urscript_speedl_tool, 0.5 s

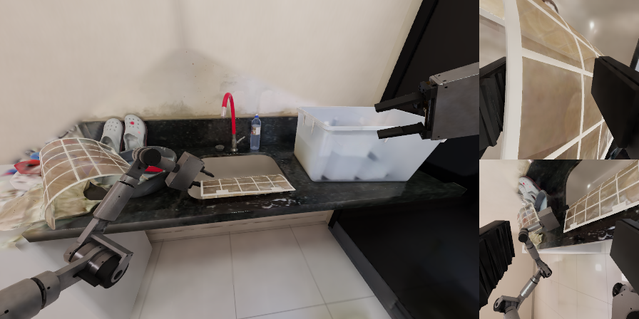R 363 116 402, -79 43 44, 51 86 8, 71. L -147 453 595, 57 68 46, 56 -73 40, 51. Base. Camera 477, 0 50 87, 100 -1 0

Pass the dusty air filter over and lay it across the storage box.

speedl(in_tool([0.000, 0.000, 0.000, 0.00, 0.00, 0.00]), a=5) # right
rq_move(0) # right
speedl(in_tool([0.013, 0.028, -0.016, -0.29, 0.17, -0.13]), a=5) # left
rq_move(150) # left
set_base([0.000, 0.000, 0.000])
